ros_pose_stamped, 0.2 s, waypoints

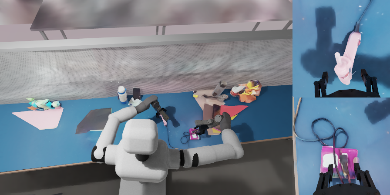R 320 -436 68, -7 49 -87, 99 14 1, 46. L 459 -142 66, 3 -36 -93, -62 73 -30, 72. Camera -181 -12 1388, 52 2 -85, 5 -100 1
right_pose: {position: {x: 0.3200, y: -0.4362, z: 0.0675}, orientation: {x: -0.632, y: -0.731, z: -0.172, w: 0.193}}
right_gripper: {position: 0.0460}
left_pose: {position: {x: 0.4591, y: -0.1417, z: 0.0658}, orientation: {x: 0.325, y: -0.928, z: 0.177, w: 0.044}}
left_gripper: {position: 0.0724}

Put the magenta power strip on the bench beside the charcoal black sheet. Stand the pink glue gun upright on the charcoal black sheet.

right_pose: {position: {x: 0.3168, y: -0.4285, z: 0.0531}, orientation: {x: -0.632, y: -0.730, z: -0.169, w: 0.195}}
right_gripper: {position: 0.0466}
left_pose: {position: {x: 0.4572, y: -0.1473, z: 0.0485}, orientation: {x: 0.325, y: -0.928, z: 0.175, w: 0.046}}
